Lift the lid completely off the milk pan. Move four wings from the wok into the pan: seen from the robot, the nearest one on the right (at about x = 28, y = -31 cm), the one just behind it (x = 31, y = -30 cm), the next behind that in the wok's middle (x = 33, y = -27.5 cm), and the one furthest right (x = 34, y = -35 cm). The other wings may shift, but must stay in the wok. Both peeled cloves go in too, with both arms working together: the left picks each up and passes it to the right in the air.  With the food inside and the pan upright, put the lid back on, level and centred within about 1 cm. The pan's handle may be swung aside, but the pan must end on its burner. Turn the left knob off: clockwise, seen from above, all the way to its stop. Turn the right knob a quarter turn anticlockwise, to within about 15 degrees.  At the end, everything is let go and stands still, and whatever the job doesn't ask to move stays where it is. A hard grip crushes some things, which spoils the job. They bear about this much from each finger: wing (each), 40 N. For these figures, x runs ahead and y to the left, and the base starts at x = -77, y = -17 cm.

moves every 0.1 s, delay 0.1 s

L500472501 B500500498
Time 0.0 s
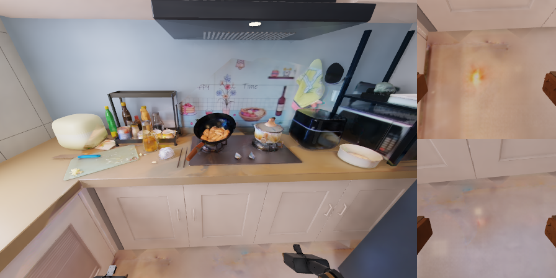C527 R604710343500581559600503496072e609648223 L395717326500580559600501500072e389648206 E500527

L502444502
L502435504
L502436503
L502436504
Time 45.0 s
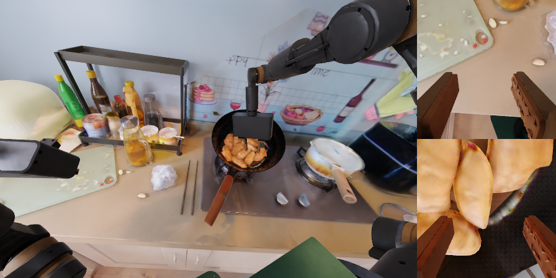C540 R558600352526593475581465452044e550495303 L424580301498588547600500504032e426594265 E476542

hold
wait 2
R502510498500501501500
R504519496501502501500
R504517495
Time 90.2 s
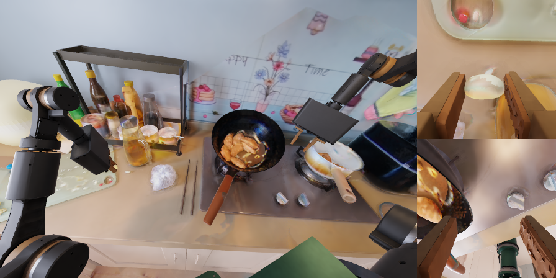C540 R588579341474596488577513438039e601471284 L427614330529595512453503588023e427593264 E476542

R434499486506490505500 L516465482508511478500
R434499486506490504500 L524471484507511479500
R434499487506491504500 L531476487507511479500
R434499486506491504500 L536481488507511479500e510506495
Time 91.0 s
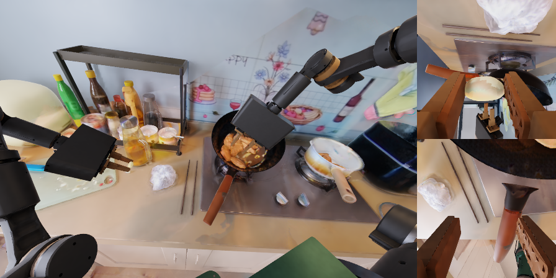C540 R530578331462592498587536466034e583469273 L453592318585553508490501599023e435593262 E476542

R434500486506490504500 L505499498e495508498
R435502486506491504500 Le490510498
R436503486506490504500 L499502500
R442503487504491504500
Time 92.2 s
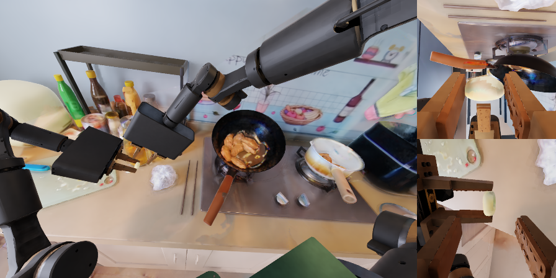C540 R461583317446584496584554505033e553480281 L457591317588547506493500600023e434597260 E476542

hold
hold
hold
R496508500
R492517501
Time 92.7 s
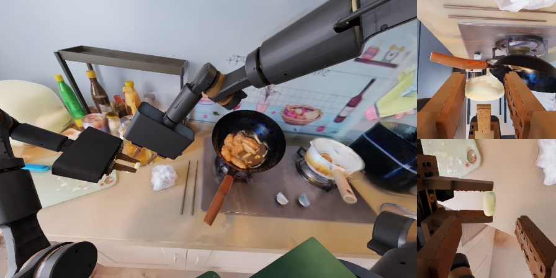C540 R461583318446584497584554505033e552481281 L457591317588547506493500600023e434597260 E476542

R490518500500500500495
R490517498500500500495
R493512498500500500491
R495508499499500500492
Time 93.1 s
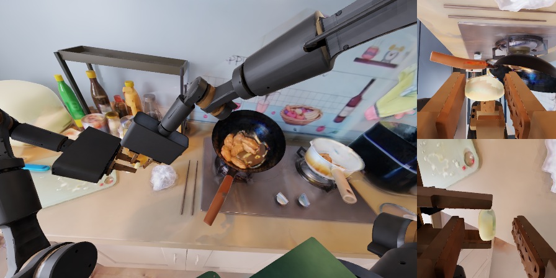C540 R457590317446584497584554505025e549484284 L457591317588547506493500600023e434597260 E476542

R497504500500500500491
R499502500500500500491
R500501499500500500491
R501500499500500500492
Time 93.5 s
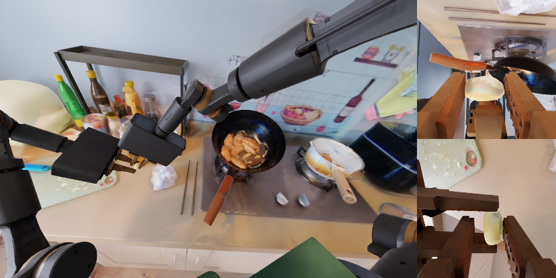C540 R456590317445583496583555505016e548485285 L456592317588547506492502600023e433598260 E476542

R500500500500500500493
R499501500500500500494
R500501500500500500495
R500500500499500500495
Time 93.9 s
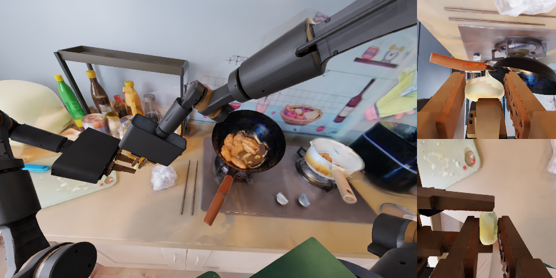C540 R456591317445584497583555506010e548485285 L456592317588547506492502600023e433598260 E476542

R499500500499500500495
R500501500500501500495
R500500500500501500495
R500500500500500500495
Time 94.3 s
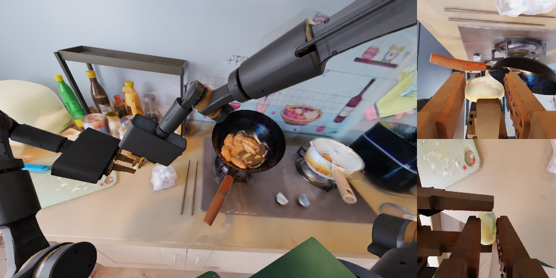C540 R456591317445584496583555506009e548485285 L456592317588548506492502600023e433598260 E476542

R500501500500500500505
L500499499500500500514
L499499499500500500514
L490494500500500500513
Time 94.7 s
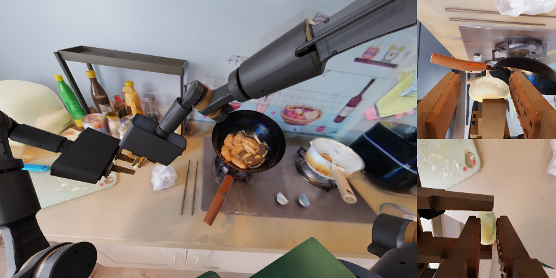C540 R456591318445584497583555505009e548485285 L456592316588548506493502600033e433597260 E476542

L482489499500500500506
R519492504498503498500 L472484499e471496507
R536481511497506498500 L464482498e463495508
R541477515498506499500 L461482498
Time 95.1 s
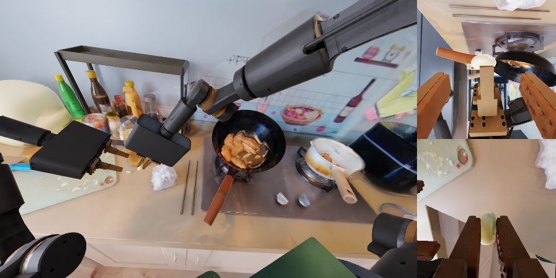C540 R464588319447585496585553500009e552482284 L445585316588547506493500600042e424595263 E476542

R542478514497506498500 L462481498
R544481514497507498500 L478489499
R546484513498507498500 L494497501e483506498
R555488513497508498500 Le485510496
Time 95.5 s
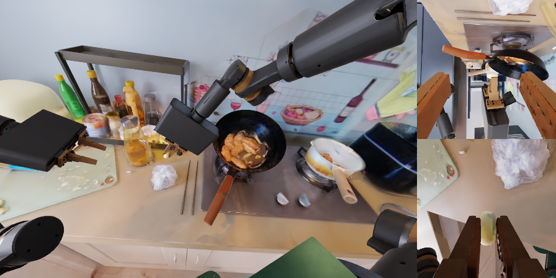C540 R481581324449586497586550491009e563475281 L436579315588547506493500600042e415591265 E476542

R563492514496509498500 L498503499
R565495513495509498500
R565497512496509497500
R565498512496509497500 Le487508496
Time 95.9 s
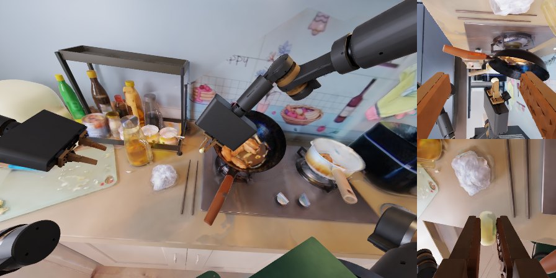C540 R512579329453588498586545475009e580470278 L436580315588547506493500600042e411593264 E476542

R565498512496509498500 Le484509496
R565498513496509498500 L499503499
R564498512495509497500 L501500500
R565499512496509497500
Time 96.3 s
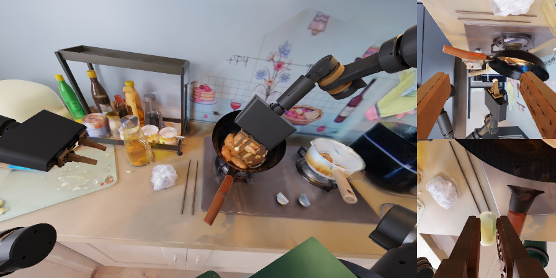C540 R541578334457590497584538461009e593468276 L436580315588547506493500600042e408595263 E476542

R565499513496509498500 Le486506496
R565498512496509498500 Le485507496
R565499512496509497500
R565499512496509497500
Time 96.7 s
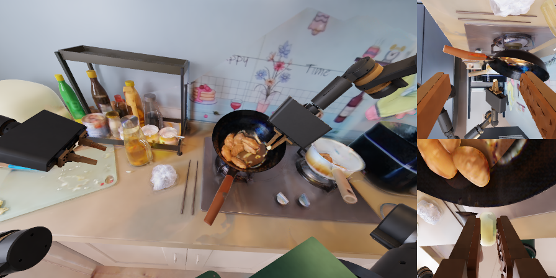C540 R570578338461592496579532448009e604469277 L436580315588547506493500600042e405596263 E476542

R565499512496509497500
R565499512496510498500 Le487505496
R566499513496510498500 Le486505496
R566500512496509497500
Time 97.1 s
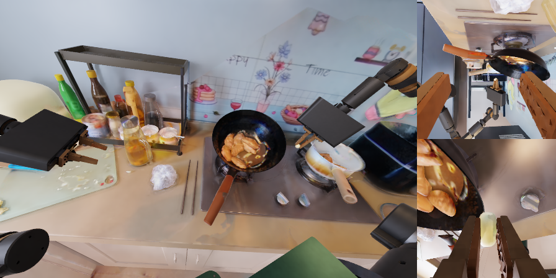C540 R595578342463593495573526436009e613471280 L436580315588547506493500600042e404597262 E476542

R566500512496509497500
R565500512495509497500
R565501511495509497500
R562508510496509497500 Le489503497
